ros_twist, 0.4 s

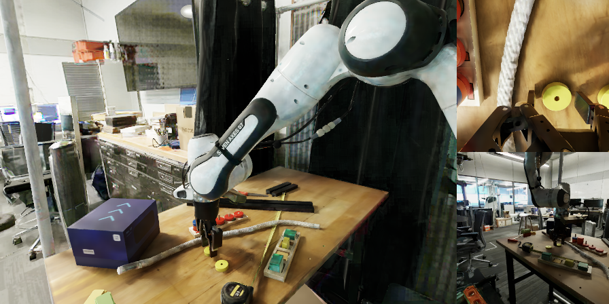R 606 87 14, 0 0 -100, -97 23 0, 49. Camera 93 461 471, 71 -65 -25, -68 -73 -5

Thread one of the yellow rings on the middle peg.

twist: {linear: {x: -0.001, y: 0.000, z: 0.000}, angular: {x: 0.00, y: 0.00, z: 0.00}}
gripper: {position: 0.049}
